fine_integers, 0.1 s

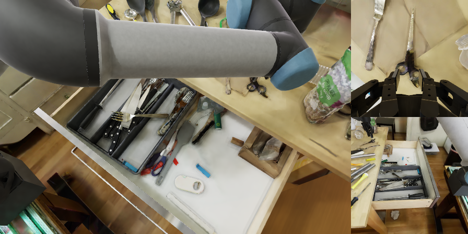R 736 -383 280, 0 0 -100, 80 -60 0, 34. Camera 241 -459 833, 35 29 -89, 65 -76 0
73600,-38345,28011,-28087,-13992,-17,3373

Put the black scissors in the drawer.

74187,-37552,27327,-28080,-13974,-17,3384
